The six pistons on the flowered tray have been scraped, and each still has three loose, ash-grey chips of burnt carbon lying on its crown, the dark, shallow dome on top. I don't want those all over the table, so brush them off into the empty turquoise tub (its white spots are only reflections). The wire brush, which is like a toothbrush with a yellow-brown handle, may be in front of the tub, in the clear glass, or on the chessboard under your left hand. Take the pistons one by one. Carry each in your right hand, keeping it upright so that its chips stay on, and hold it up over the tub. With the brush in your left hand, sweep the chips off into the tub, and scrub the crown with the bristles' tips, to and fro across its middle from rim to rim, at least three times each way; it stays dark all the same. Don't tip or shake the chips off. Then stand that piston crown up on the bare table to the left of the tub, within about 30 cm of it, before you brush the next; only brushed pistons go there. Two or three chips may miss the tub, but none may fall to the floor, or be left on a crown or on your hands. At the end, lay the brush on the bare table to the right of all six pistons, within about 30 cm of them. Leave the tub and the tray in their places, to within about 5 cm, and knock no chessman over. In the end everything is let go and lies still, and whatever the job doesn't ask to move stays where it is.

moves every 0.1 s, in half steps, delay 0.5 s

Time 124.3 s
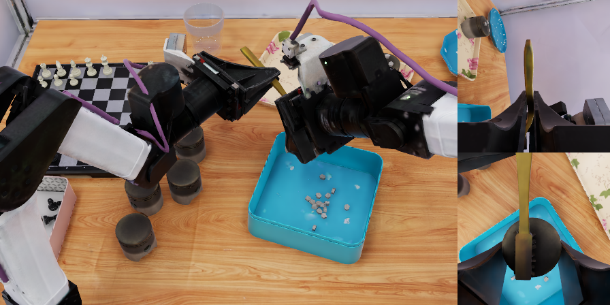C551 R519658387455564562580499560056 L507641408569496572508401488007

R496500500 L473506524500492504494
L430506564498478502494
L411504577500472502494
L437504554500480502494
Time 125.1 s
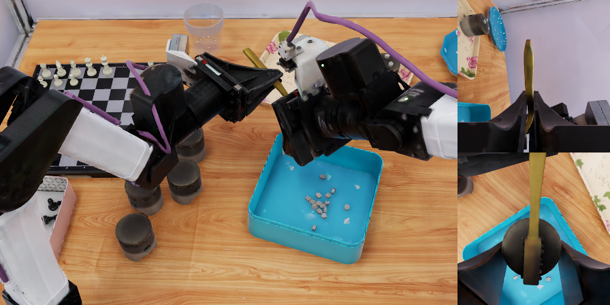C551 R518658386454564561580499561056 L508641407569496572508401487007

L492508508
L492506508
L492508508
L494506506
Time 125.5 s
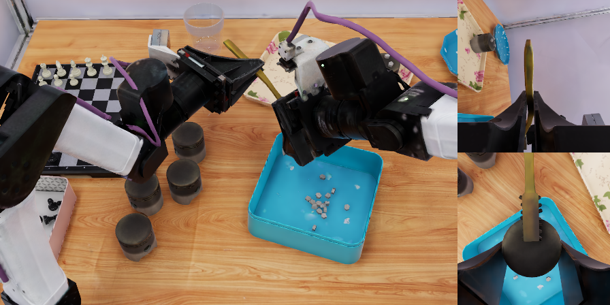C551 R518658386454564561580499561056 L503640412565496576509401487007

L496504504
hold
R498496502
R500494502
R500494502
R500494502 L523498483502508500494
R498494502 L546498465502514500494
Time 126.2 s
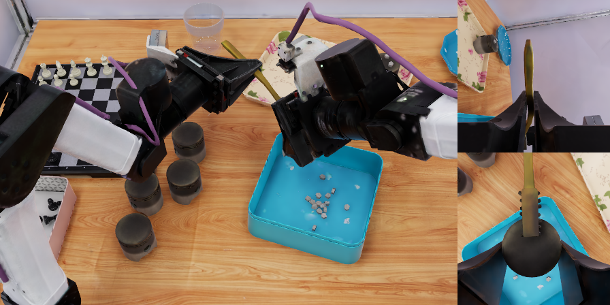C551 R518658386454565561579499561056 L502641412564497576510401489007

R498494502 L572498440502524500494
R500494502 L591498421502530500494
R498492504 L549498457502518500494
R496490506 L494498506502500500494
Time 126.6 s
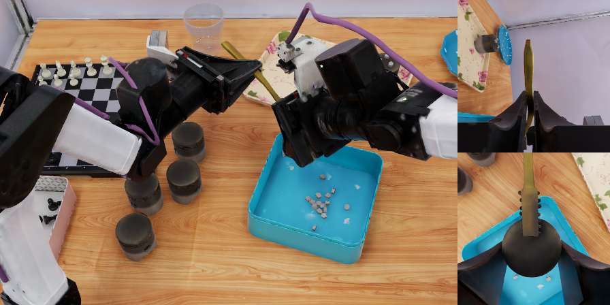C551 R518659386454565561579499561056 L502642412564498576510401489007

R496490506 L443492549498484494494
R498492504 L418490569495476490494
R498492504 L466494530500490496494
R498494502 L527496480506508502494
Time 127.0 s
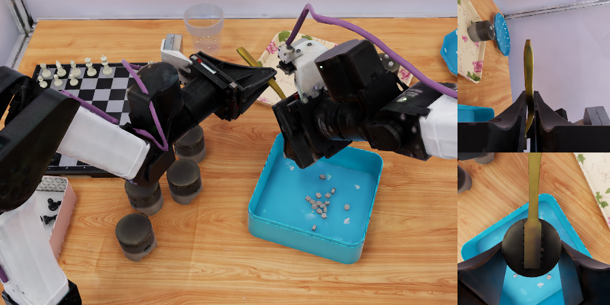C551 R518659385455566560580499561056 L509642407570499572510401489007

L580492435508524502494
L605490410508534500494
R498492504 L555494451506520500494
R498492504 L494496506506500500494
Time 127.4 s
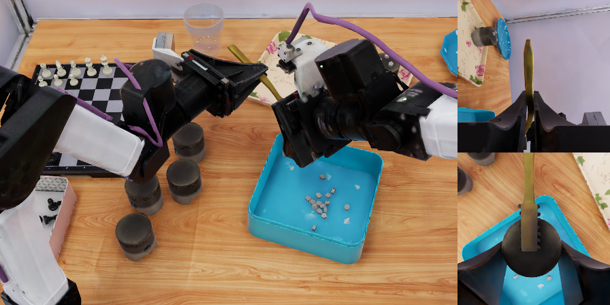C551 R518659386454565561580499561056 L502642412565499576509401491007

R498494502 L441492551500484496494
R500496502 L416492571496474492494
L466496530500490498494
L527500480506508504494
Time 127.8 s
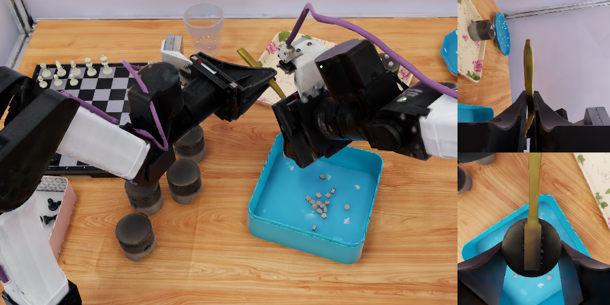C551 R518659386454565561580499561056 L510642406570499572509401490007

L578498436508524502494
L603496412508534502494
L555498453506520502494
L494500506504500502494
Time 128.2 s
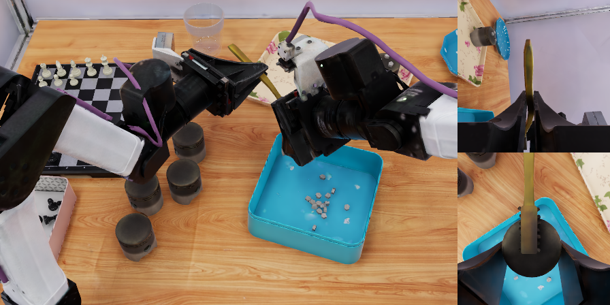C551 R518658386454564561580499561056 L503642412565499576508401491007

L443496549500484496494
L416494571494476492494
L377476591500462498494
L348458603506456504494
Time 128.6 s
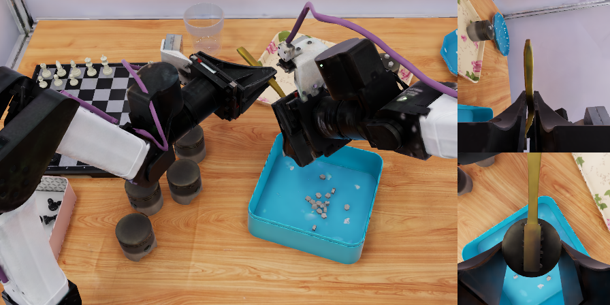C551 R518658386454565561580499560056 L509642406570499572509401489007

R457502477498488498490 L324442600508450504494
R414508455496476498490 L314420593512450501494
R376518433494464494490 L315424575514452497494
R362538424490460491490 L314438565514452495494
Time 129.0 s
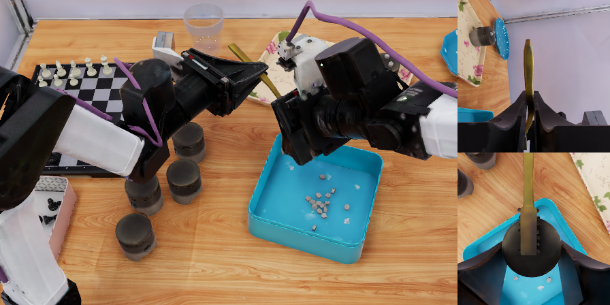C551 R518658386454564562580499560056 L502642412565499576508401491007

R368552426489462487490 L377454541512468495494
R376554429489464485490 L443456521512486495494
R376552431491462487490 L498454508514500495494
R374554429491458487490 L516450505516504495494
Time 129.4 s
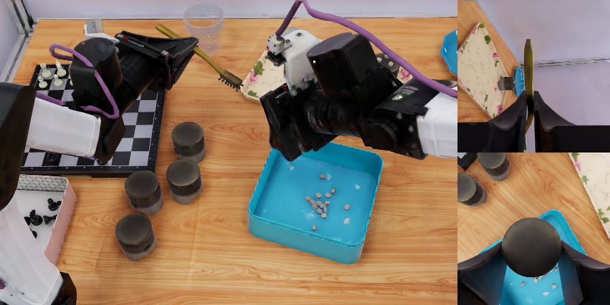C551 R509652384447559561575499566056 L472640428541504591516401497007

R401590438491464485490 L516446505518504495494
R427624448491472485490 L516446505518504495494
R466656462493482484490 L516450503516504495494
R492670473493488486490 L512460501514504495494
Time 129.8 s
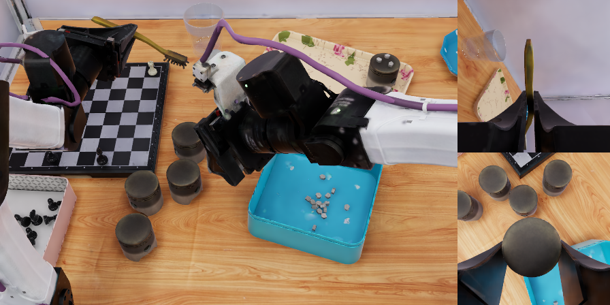C551 R486652374436559549560499580056 L450640434522506597517401502007

R509654479493490486490 L506472498510502495494
R517630479493492486490 L502482498506502496494
R515602481495492488490 L502492498
R515588481495492490490
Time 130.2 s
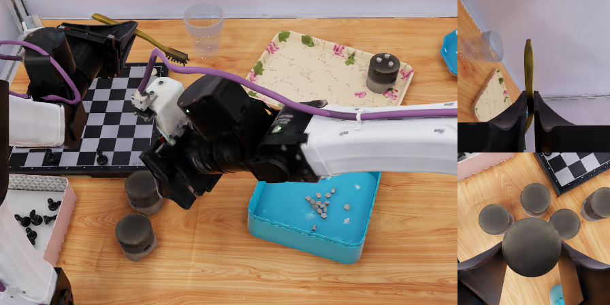C551 R469658367430559540549499587056 L450638435522503597517401500007

R519584479493492486490
R527588476491492481490
R530584474491492479490
R532582474491492479490
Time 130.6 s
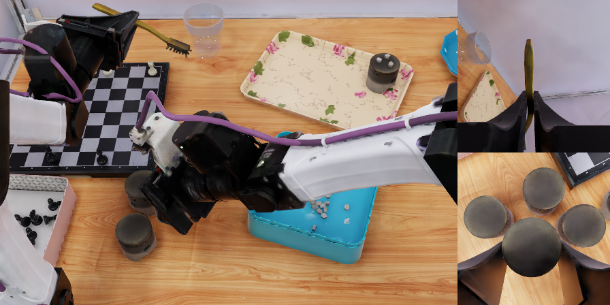C551 R467672367430560539548499588056 L451633435523498597515401494007

R532582474489492479490
R534584472489492479490
R532578474489494479490
R523552481493496486490
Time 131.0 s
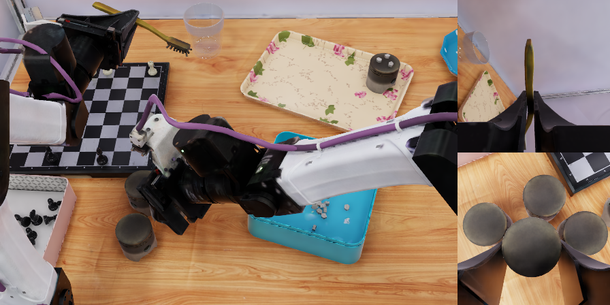C551 R465673367428557540548499588056 L452633435523497597515401494007

R509518490496498494490
R504504494
R504504494
R504502494
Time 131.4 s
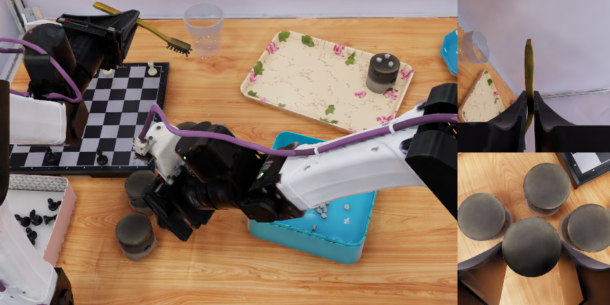C551 R467678366429560537546499589056 L452633435524497597515401494007

R504502494
R504504494
R504504494
R504502494
R504504494
R504502494
R504502494
R504502496498500498518
R504502496498500498518
R504502496498500498515
R500494504
R495490510
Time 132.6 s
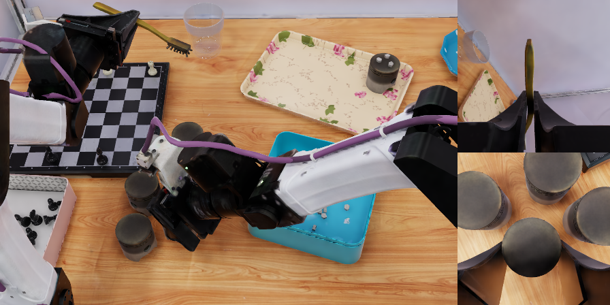C551 R469682365431563536545499589056 L452633435524497597515401494007

R495488512
R495488512
R495438512
R493388510
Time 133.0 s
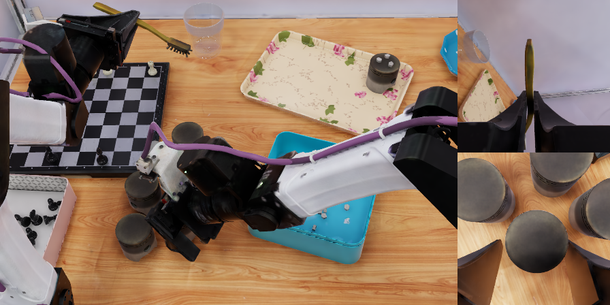C551 R470684363433566533544500590072 L452633435524498597515401494007

R503346518504502504500
R504316528504504506500
R551362561504516504500
R599428588500526496500
R638490610497534490500
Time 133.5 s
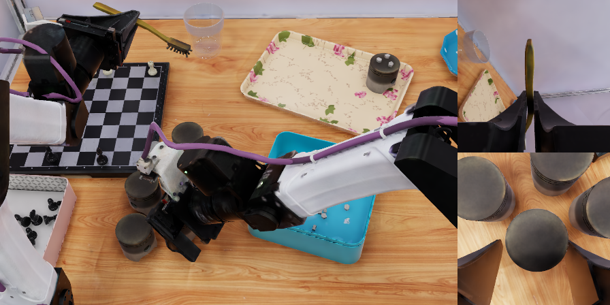C551 R471683362433567533544500590072 L452633435524498597515401494007

R648520615495536488500
R644528609495532490500
R634516604496528494500
R630506606500528496505
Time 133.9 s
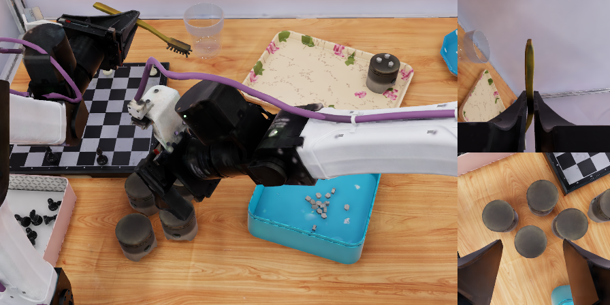C551 R471656368429560538547500588072 L452633435524498597515401494007

R628500606500528498505
R628502606500526498505
R628504606500526498500
R626504607500526498500
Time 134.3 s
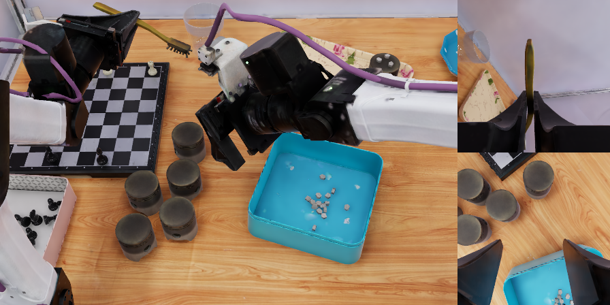C551 R494657387441563551566500575072 L452633435524498597515401494007

R622504613500526498500
R615504621500526498500
R617504623500526498500
R619506623500526498500
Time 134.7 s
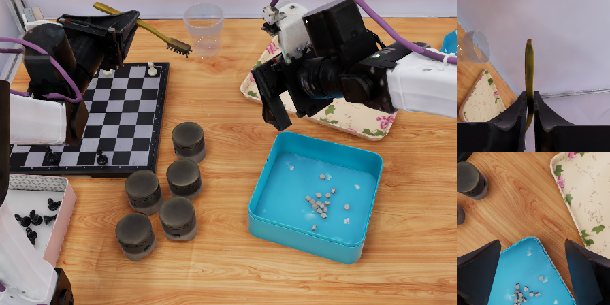C551 R516656405452563562579500561077 L452633435524498597515401494007

R621506621500528498500
R612520613500526498500
R602538600500522498500
R564568566498514498500
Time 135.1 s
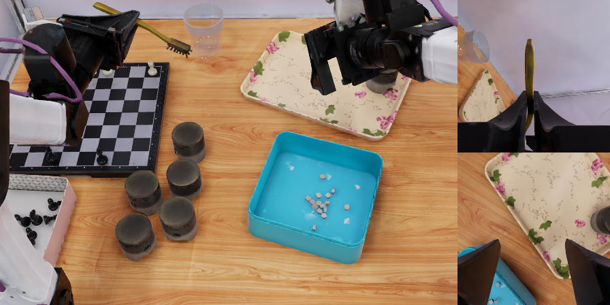C551 R537656422464562570589500546078 L452633435524498597515401494007

R534586542
R508562527
R497538520
R497522518
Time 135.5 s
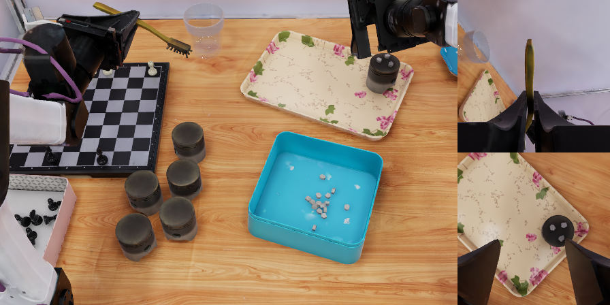C551 R556657440477562575596500530078 L452633435524498597515401494007

R497514518
R497518514
R499520512
R498520508
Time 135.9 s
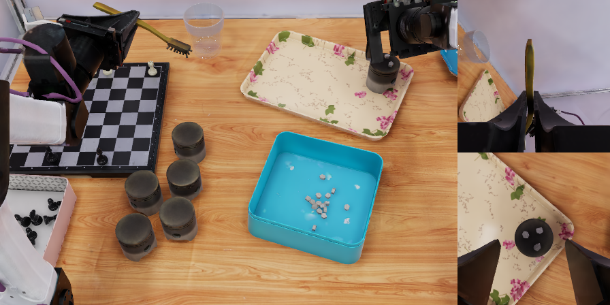C551 R563666445481564575597500524078 L452633435524498597515401494007

R500514506
R500504504
R500498502
R498496502
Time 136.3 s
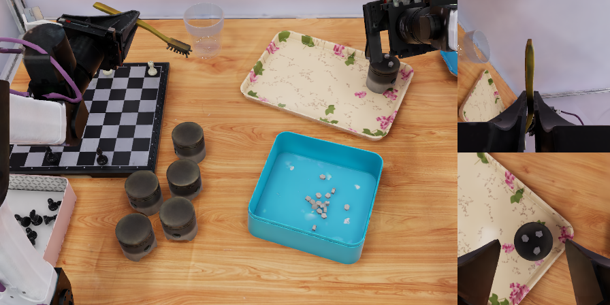C551 R563666446481562576597500524078 L452633435524498597515401494007

hold
hold
hold
R500528498
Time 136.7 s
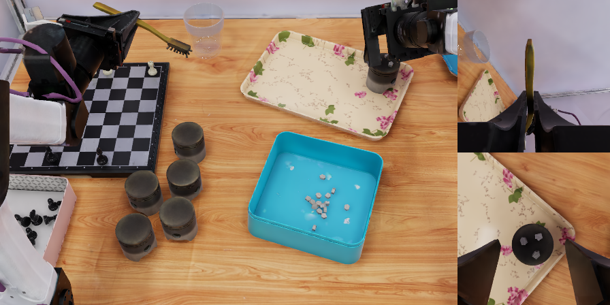C551 R563669447481563576597499525078 L452633435524498597515401494007

R500558496
R500580494500498502494
R500592492496500500494
R500560498500500500495
R500520504
R500496506506500502500
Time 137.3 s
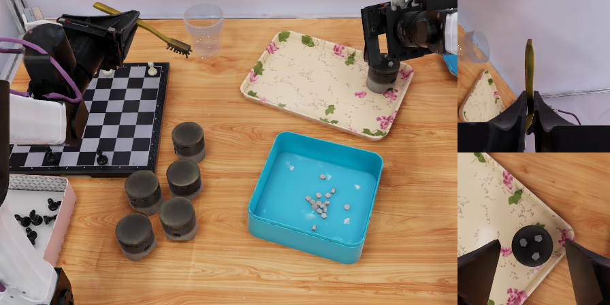C551 R563669447481562576597499525078 L452633435524498597515401494007

R500492504
hold
hold
hold
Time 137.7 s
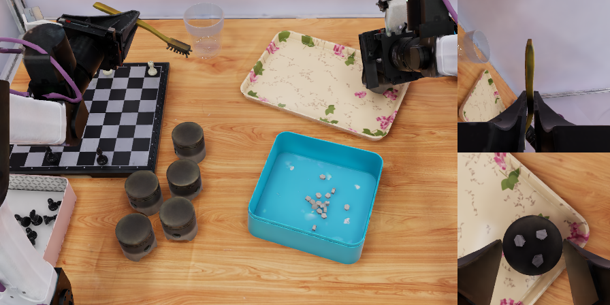C551 R564682445481564574597499525072 L452633435524498597515401494007

hold
hold
R500496500
R500494500
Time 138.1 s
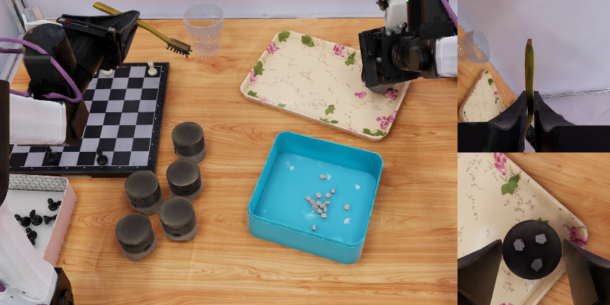C551 R563682447481562576597499525072 L452633435524498597515401494007

R502494500
R502494500
R502494500
R502494500500500500488
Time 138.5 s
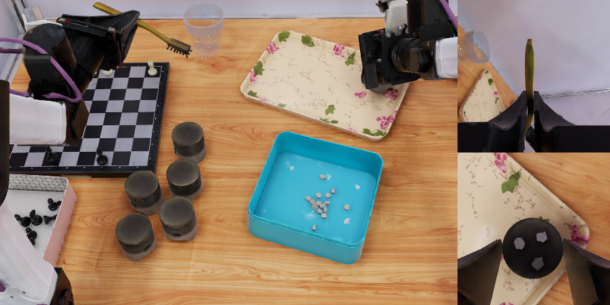C551 R563682446481563576597499525072 L452633435524498597515401494007

R502494500500500500488
R502494500500500500485
R500494500500500500493
R500494500500500500482
R500494500500500500485
R500494500500500500486
R500494500500500500486
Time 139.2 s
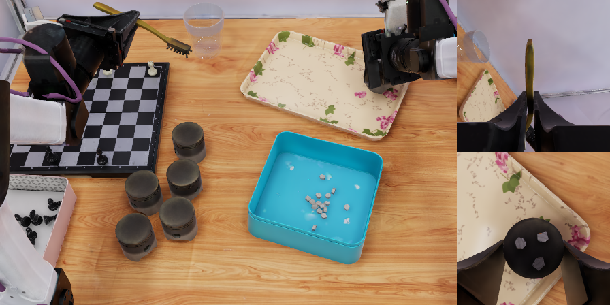C551 R563682446480563575597500526060 L452633435524498597515401494007

R500494500
R500484500
R500474500
R500448502
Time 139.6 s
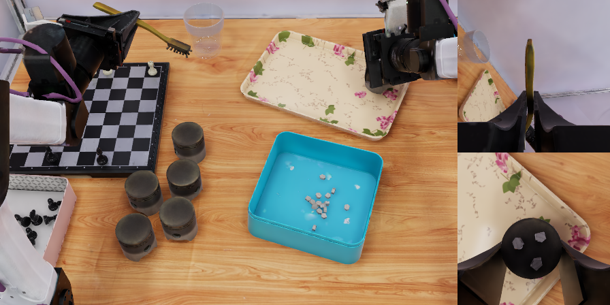C551 R563682446480563575597500526056 L452633435524498597515401494007

R500420506
R490388503510498501490
R482360499520496503490
R465352480520492503490
R450358461518488503490
R428392436510484503490
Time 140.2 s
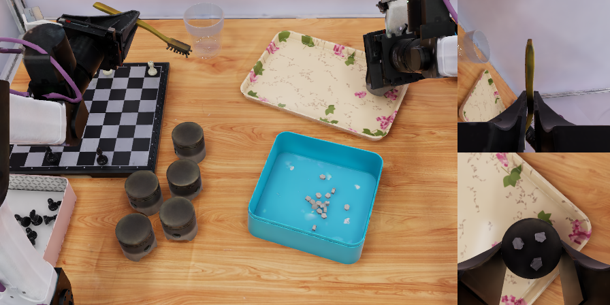C551 R563682444481566573597500526056 L452633435524498597515401494007

R415424415504480502490
R410468395498478500490
R409500381494478500490
R407514376494478498490 L510500499500502500494
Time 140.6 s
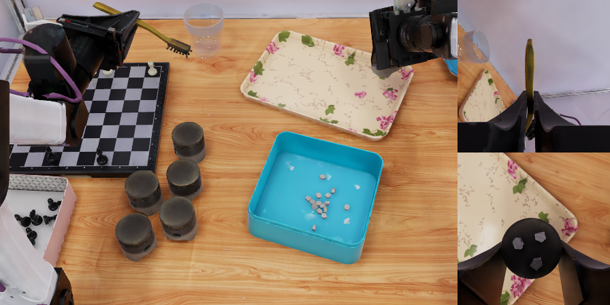C551 R562665441480562576596499526056 L452633435524498597515401494007

R405514378496480500490 L522502495500504500494
R408506386498482500490 L553504489500512500494
R414502393500486498490 L581506481500520500494
R425512404498490498490 L612508468500528500494
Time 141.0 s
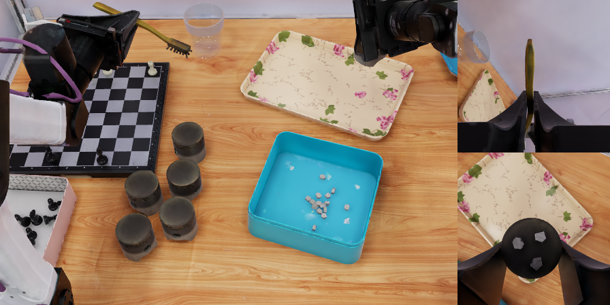C551 R549650428470558576593499537056 L452633435524498597515401494007

R433526412496492496490 L624510461500532500494
R446538427494496496490 L633512452500534500494
R457546441494498494490 L635514446500536500494
R472538462 L628516443500534500494
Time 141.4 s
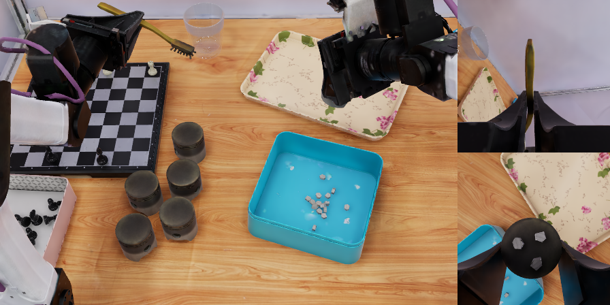C551 R533651406458561568585500552056 L455633434527498596515401494007

R481528479500504496490 L618518443500532500494
R492514498504508500490 L595522451500526500494
R498504508506508500490 L577524458498522500494
R499500512506508502490 L547520477498512500494
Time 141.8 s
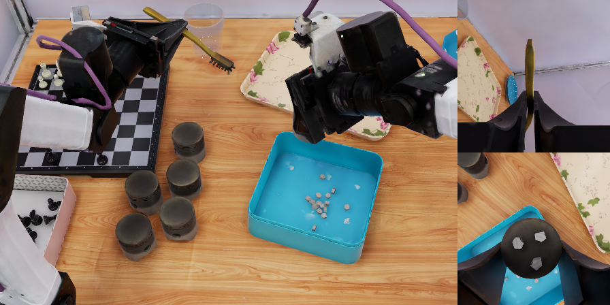C551 R521653390452563561579500561056 L475634428543498590513401492007

R495498514508508502490 L525514489500506500494
R495498514506506502490 L512512497
R495498514506506502490 L508514500
R495498514506504502490 L508516500
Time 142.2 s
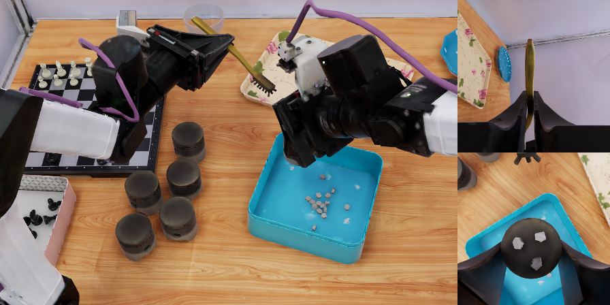C551 R518658384453566558578500563056 L493634419557497582511401489007

R495498512506504502490 L510516501
R496502508 L508514498
R496504504 L506508498
R498504502
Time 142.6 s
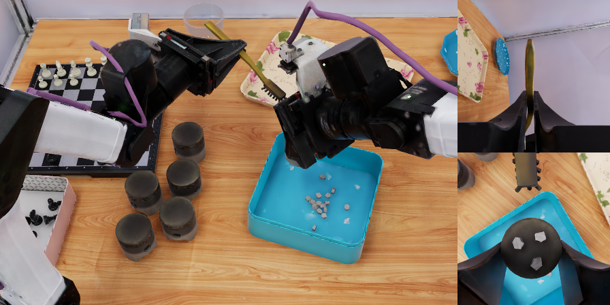C551 R519658384454566559579500562056 L496635416560497580511401488007

R500506500
R500506500
R500506498
R500506500
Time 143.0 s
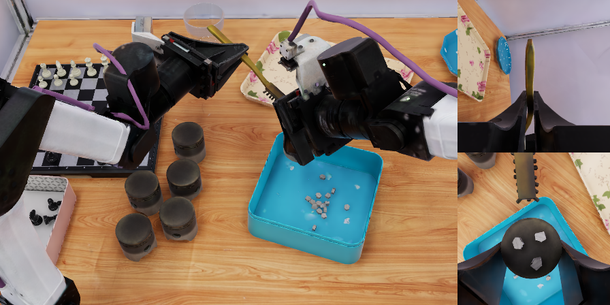C551 R518657386454564562580499560056 L497637416561498580511401489007

R500506498
hold
hold
hold
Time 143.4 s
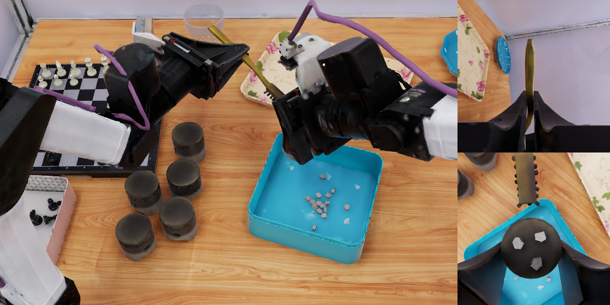C551 R518657386454563562580499560056 L497637416561497579511401488007

R494500494498498500490 L510506493498504500494
R489500489498496500490 L519510487498506500494
R491500489 L523516483500508500494
R494500494 L521518483500508500494
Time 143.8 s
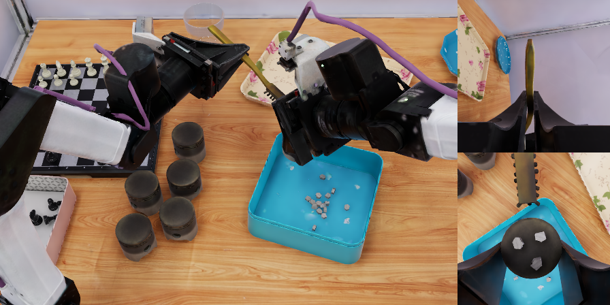C551 R518658386454564562580499560056 L497637416561497579511401488007

L511514489
L504504494
L500496496
L500498496
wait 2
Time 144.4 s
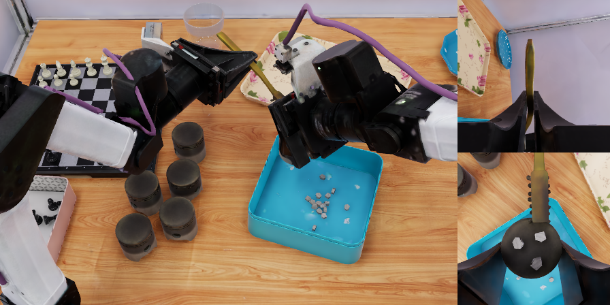C551 R517658385453564561579499561056 L500639414563498577511401489007

hold
hold
hold
hold
